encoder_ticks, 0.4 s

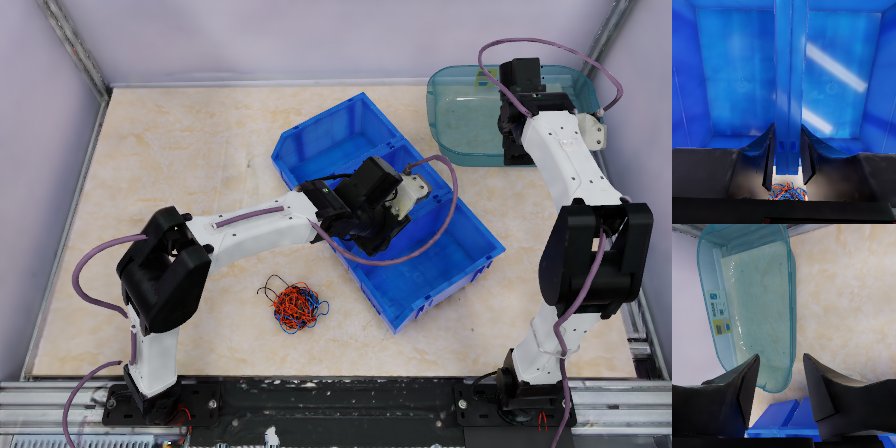R joints 2 102 88 -48 33 95, 445 -352 174, 41 -52 -75, -86 4 -50, 55. L joints -53 112 85 -26 1 2, 285 -84 90, 33 -49 -81, -83 -56 0, 26. Camera -163 -28 950, 49 3 -87, 0 -100 -3
2071,3205,3052,1505,2423,3123,55,1442,3325,3011,1749,2062,2072,26

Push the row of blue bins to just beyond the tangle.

2071,3203,3052,1505,2420,3123,55,1491,3326,3022,1697,1929,1875,0
